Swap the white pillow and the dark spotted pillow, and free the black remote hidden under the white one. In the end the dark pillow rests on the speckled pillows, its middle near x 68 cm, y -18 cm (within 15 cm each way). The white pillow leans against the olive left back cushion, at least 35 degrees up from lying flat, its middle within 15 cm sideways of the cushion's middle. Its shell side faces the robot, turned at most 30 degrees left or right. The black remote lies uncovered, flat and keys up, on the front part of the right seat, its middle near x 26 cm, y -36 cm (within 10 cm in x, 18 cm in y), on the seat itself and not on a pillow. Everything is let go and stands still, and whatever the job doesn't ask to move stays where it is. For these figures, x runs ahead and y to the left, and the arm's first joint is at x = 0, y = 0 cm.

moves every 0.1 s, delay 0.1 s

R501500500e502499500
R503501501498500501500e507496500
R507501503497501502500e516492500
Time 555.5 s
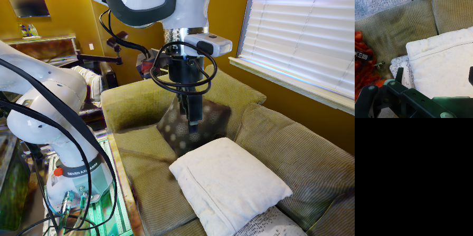C536 R507572334505599487482514597088e386486331

R513502506494501504500e528487500
R520502509491502505500e542482501
R527503511487503507500e555478504
R533505515485503508500e568476508
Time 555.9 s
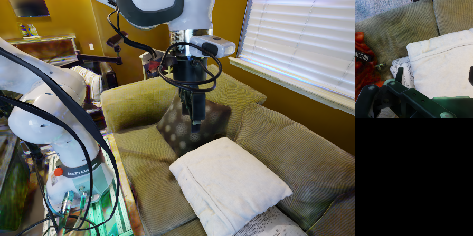C536 R510573336502599483481517597088e392483331

R538508519482503508500e579477514
R543513525480503507500e587480522
R547517531477503506500e594485530
R550523538475502505500e599492540
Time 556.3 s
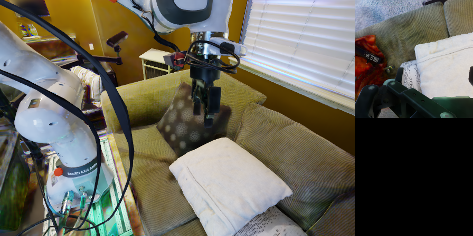C536 R519576342496595469481530593088e410478334

R552529545474501503500e601501549
R552535553473500500500e601512559
R551542560472499498500e597523567
R547550567472498495500e592535574
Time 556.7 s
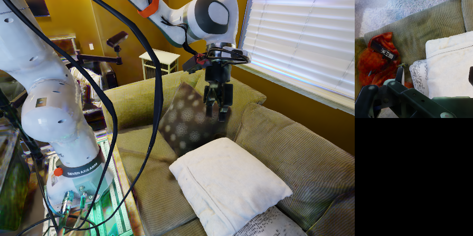C536 R531585355495585447479551583088e435478346

R542556572472496492500e583546581
R537562575473495488500e571557586
R530567576474493486500e559567588
R522572575476492484500e546575587
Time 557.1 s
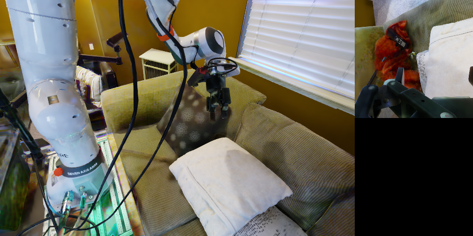C536 R540603377505569428479572567088e457489367

R513575574478491482500e534582584
R505577572480490481500e522587579
R497577568483489480500e511590572
R492576562485488480500e501590564
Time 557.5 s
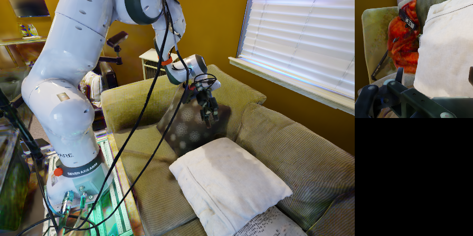C536 R541627399523551417484586548088e467509391

R487573555488488480500e493588555
R484568547490488480500e488584546
R483562540492488481500e484578537
R483555533494489483500e483571529
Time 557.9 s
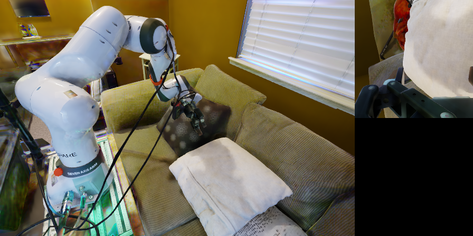C536 R534650415542535417494593536088e465533407

R484547527496491485500e483562521
R487537521497492487500e485551515
R492527516498494490500e488540510
R497515512499496492500e492527506
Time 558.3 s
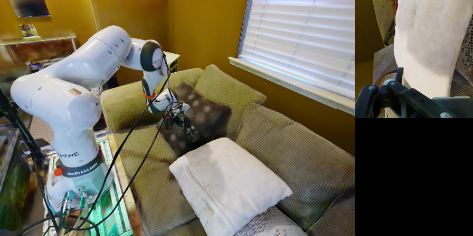C536 R527666421555525420502595531088e460550414

R501505508500498494500e496516502
R504498506500499496500
R504495505500500497500
R504494504
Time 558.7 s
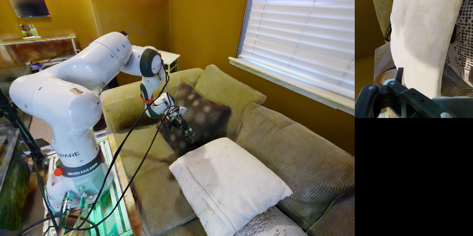C536 R526670423558523422504595531088e458556415

R503495503
R502496502
R502497501
hold
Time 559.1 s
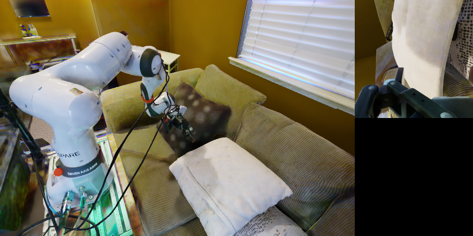C536 R526669424558522422505595531088e458556415

hold
hold
hold
hold
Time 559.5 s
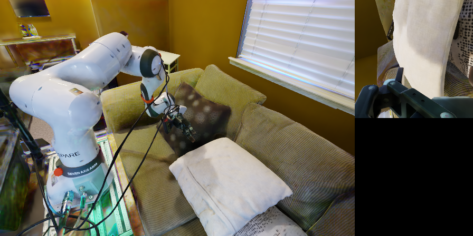C536 R527669424558521422506595531088e458557415

hold
R509508490496501498500
R517515481491502497500
R524520473489502496500
R527522471488501497500
R522517480491500499500
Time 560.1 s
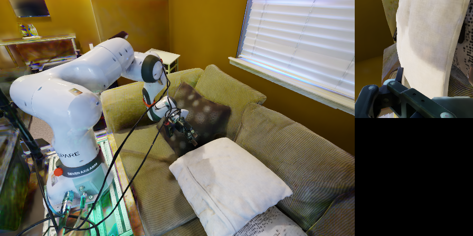C536 R530671418557514419511596524088e460562415

R519510484494500500500
R517503488496500501500
R516498490497500502500
R513497493498499502500
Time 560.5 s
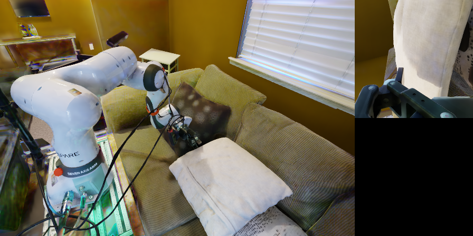C536 R535676411557508418514597519088e461570413

R512498493498499503500
R510499493499499503500
R509500493499498503500
R509501492499498504500
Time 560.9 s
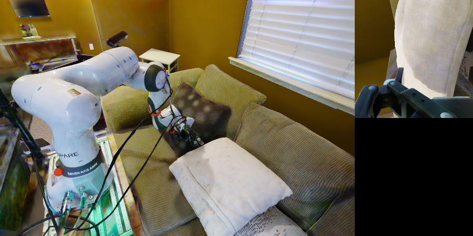C536 R538675409556507417515597519088e463570412

R509501492499498504500
R509501491499498504500
R509501492499498503500
R507500494500498503460
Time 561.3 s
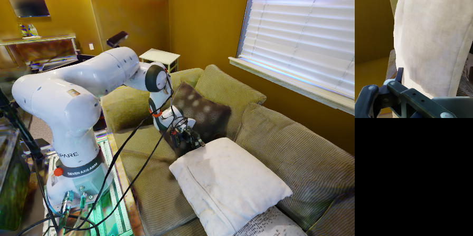C536 R539676406556507417515597518088e464570412

R505500497500498503460
R504500498500498503460
R503499499500498503460
R503497498499498503460
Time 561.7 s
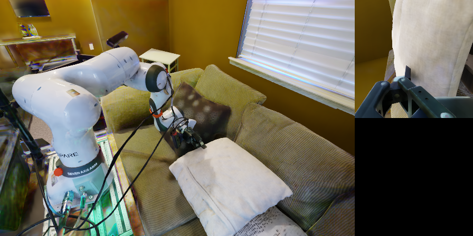C536 R540676406556508418514597519069e464570411

R503496497499498503460
R503496497499498502460
R503495497499499502460
R503496497
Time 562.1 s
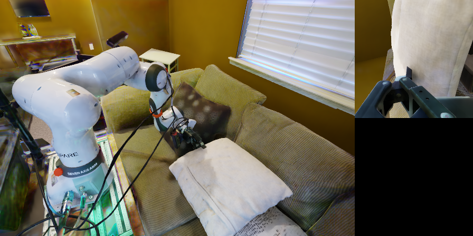C536 R540677406557509418513597519067e464569411

R502496498
R501496500
R500497501
R499497502
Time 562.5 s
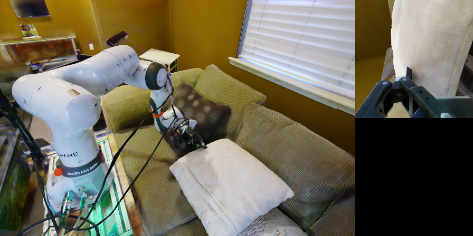C536 R541676405557509418511598519067e464568412

R498498502
R498498502
R498498502
R498498502
R498498502
R498498502
R498498502
R498499501
R498499501
hold
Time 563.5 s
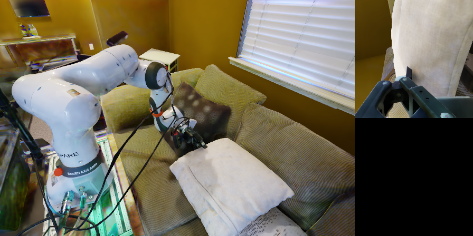C536 R541676405557509419511598519067e464568412

hold
hold
hold
hold
hold
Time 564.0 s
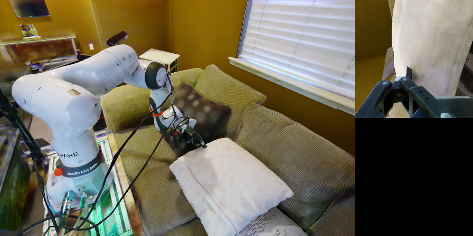C536 R541675406557509418511598519067e464568412

hold
R502483494505500506490
R504465490511499511490
R505449485517499516490
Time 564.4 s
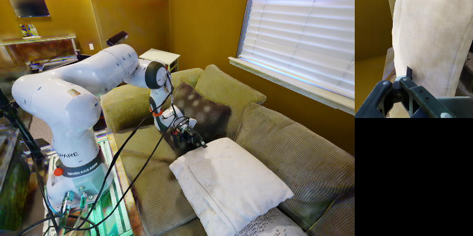C536 R541674405557510418510598519066e465564411

R505437481521499520490
R502431477523498522490
R498431475523496522490
R495432473522495521490
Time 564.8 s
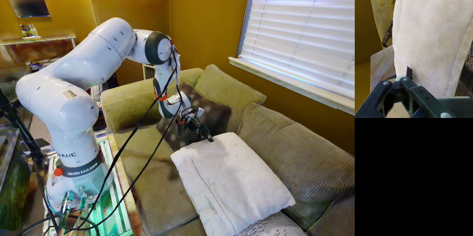C536 R546659402551532420496593535066e470537405

R494434472521494520490
R495435470520493518490
R498435469520492517490
R498434469520492517490
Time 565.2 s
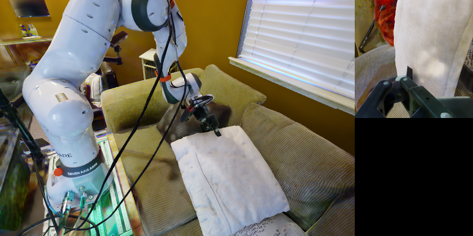C536 R548640395544556430478582552065e470508387

R497432471519493517490
R495430475518492515490
R495429479518491514490
R491428485518489512490
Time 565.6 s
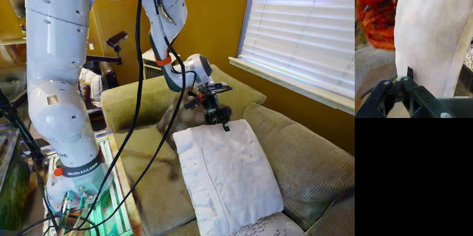C536 R550622385535574442462567563064e461490368

R489427488518489512490
R479426493517486510490
R471426498517484509490
R458433507517482508490
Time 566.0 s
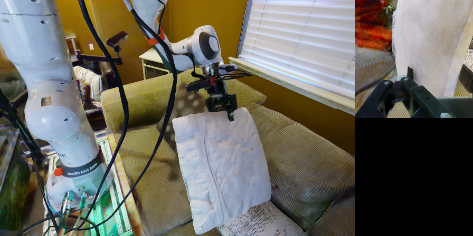C536 R546602380526586457447550568064e446480353

R449439514517481508490
R449455520514482506490
R452468524511483504490
R457478526509485503490
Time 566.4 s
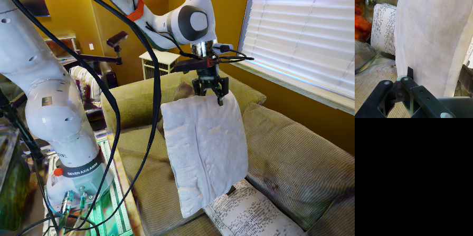C536 R532587384521594474430533564064e427476342

R472485520506489501490
R475488521506490501490
R475489523507490501490
R471489528508488502490
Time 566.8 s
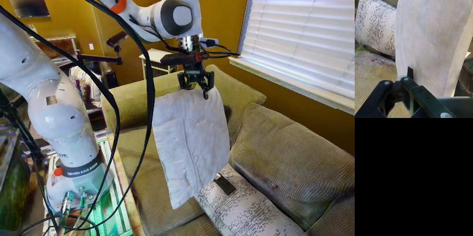C536 R520585390518597481421526556064e419476336

R479488523507491501490
R478488523506490501490
R477490525506488501490
R473492528506487501490
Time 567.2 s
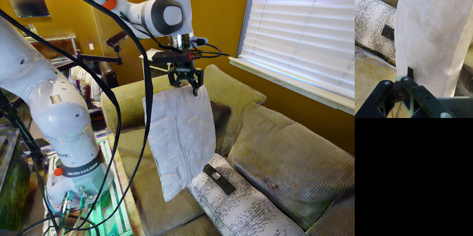C536 R510585396514598486414519548064e416477333

R470494531506485502490
R468496532506484502490
R470496531506484502490
R470498531506484502490
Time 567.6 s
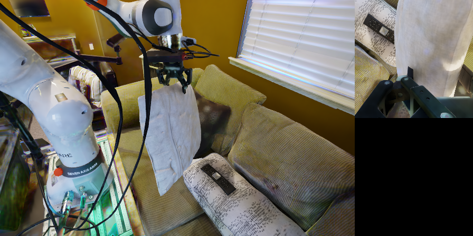C536 R498587404510599491407512533064e415477330

R471500531506484502490
R472501532506485502490
R472503532507484501490
R472505533508484500490
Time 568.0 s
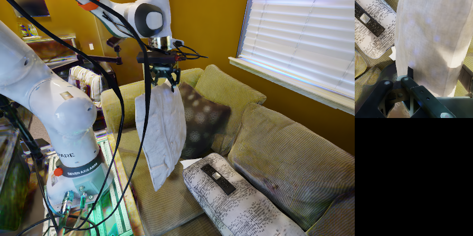C536 R486590411505600493402506517064e415477329

R475506533509485499490
R475509533510484498490
R474511533510484497490
R476511532510485497490
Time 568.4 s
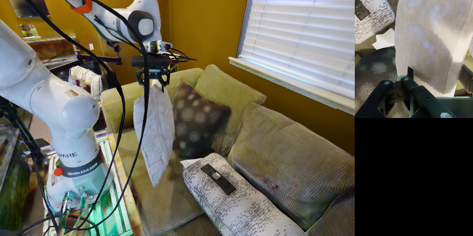C536 R475595418503600497400503499064e417477328

R474513532510484497490
R474514533511484497490
R475514533510485497490
R474515533510484497490
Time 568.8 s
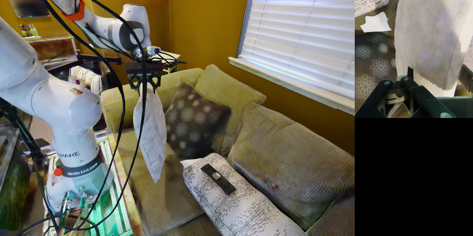C536 R465601424502600503402503481064e419477328

R472516534510484497490
R474515533511485497490
R471516529510486497490
R469516525510488496490
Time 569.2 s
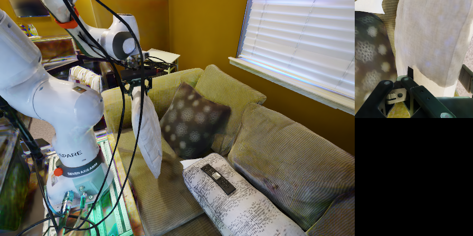C536 R454607429502600508407505465064e421477331

R471514522509490496490
R469513518509493496490
R467513515509495495490
R469511514509498495490
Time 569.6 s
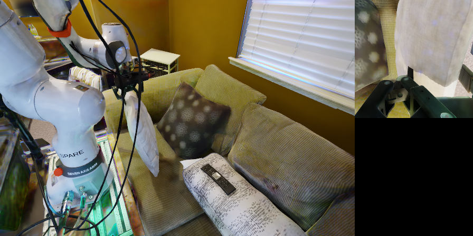C536 R444614430504599511412508453064e422476335

R467512511509499495490
R465512510509499494490
R468510510509499495490
R470513508508499495490
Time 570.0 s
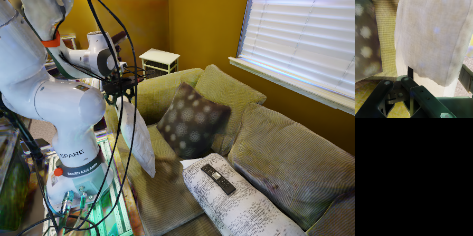C536 R433620429507599514415513449064e419476338

R476513508508499496490
R484510510507500498490
R487510512507501500490
R489510513507501500490
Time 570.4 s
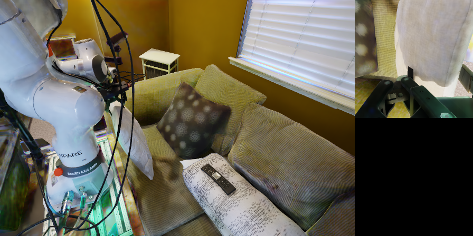C536 R426625426512598515417518447064e416476342

R490509513506502501490
R490509513506502502490
R491507514506502503490
R491507514506502503490
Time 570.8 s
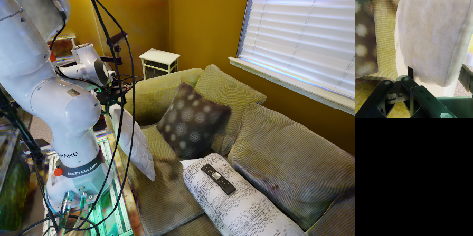C536 R425629425514598516418521446064e415477348

R490506515506502504490
R489505517506503504490
R489504518506503504490
R488500520506502504490e511502518
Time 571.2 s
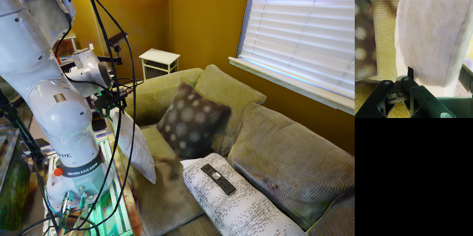C536 R426633424516598515418521446063e415477353

R488496520506502505490e513501512
R487494521506502506490
R487493521506502505490
R487492521506501505490
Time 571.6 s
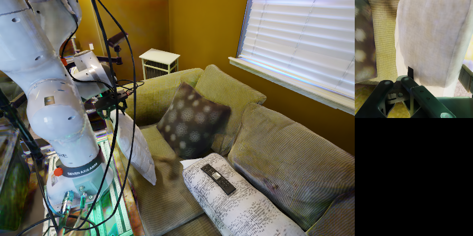C536 R426634424516598514418521447063e416478356

R487492520506501504490
R489493518506501504490
R492496511504501503490
R495498505502501502490
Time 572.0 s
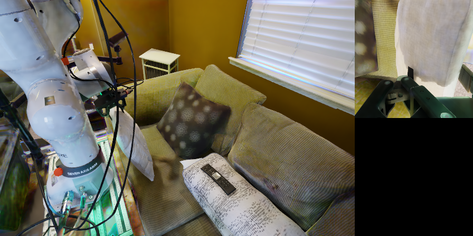C536 R424633428514597518417521448063e417478356

R497500502
R498500501
R498500501
R497500501501501501526
